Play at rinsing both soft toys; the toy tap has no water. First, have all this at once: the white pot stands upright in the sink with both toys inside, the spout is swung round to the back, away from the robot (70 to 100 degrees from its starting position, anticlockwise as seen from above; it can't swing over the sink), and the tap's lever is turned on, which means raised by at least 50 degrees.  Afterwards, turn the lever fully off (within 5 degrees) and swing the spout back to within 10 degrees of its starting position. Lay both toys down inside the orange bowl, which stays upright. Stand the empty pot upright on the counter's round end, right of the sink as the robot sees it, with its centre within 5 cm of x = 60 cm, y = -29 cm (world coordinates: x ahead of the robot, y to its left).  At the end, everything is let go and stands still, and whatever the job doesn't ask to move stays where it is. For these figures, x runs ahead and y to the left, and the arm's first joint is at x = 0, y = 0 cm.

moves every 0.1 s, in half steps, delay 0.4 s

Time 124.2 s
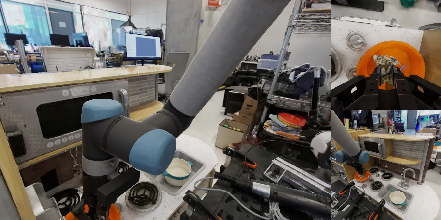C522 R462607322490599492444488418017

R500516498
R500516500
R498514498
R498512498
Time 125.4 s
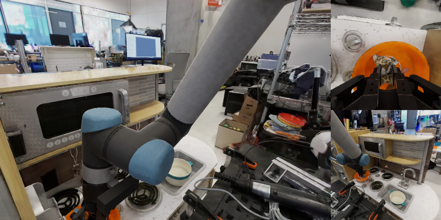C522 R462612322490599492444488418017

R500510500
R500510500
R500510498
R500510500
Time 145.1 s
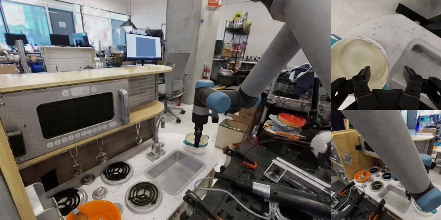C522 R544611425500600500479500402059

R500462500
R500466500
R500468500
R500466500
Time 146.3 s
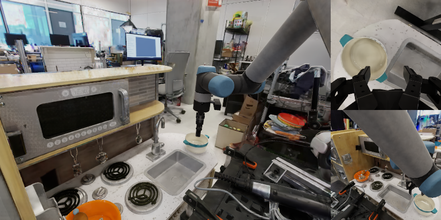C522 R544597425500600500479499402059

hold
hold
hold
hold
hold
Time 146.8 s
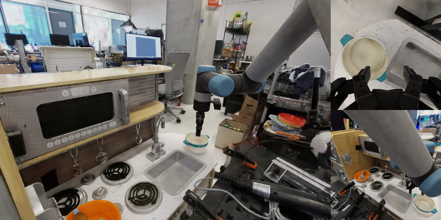C522 R544597425500600500479500402059

hold
hold
hold
hold
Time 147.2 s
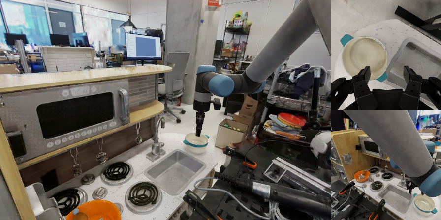C522 R544597425500600500479500402059

hold
hold
hold
hold
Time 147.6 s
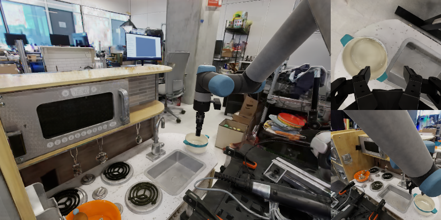C522 R544597425500600500479500402059

done
